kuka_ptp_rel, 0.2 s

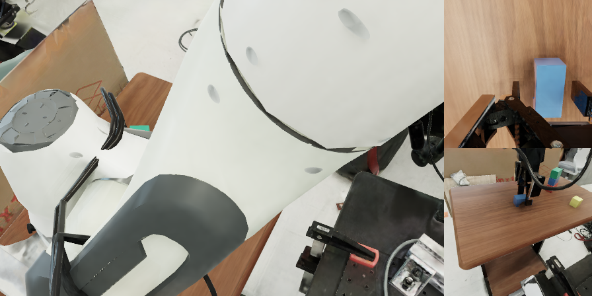R joints 22 30 -10 -121 8 150 100, 559 110 24, -1 0 -100, 100 -8 -1, 60. Camera 299 291 707, 28 -53 -80, -88 -47 0

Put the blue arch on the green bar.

PTP_REL {A1 -0.10, A2 0.04, A3 0.11, A4 0.00, A5 -0.05, A6 0.08, A7 0.00}
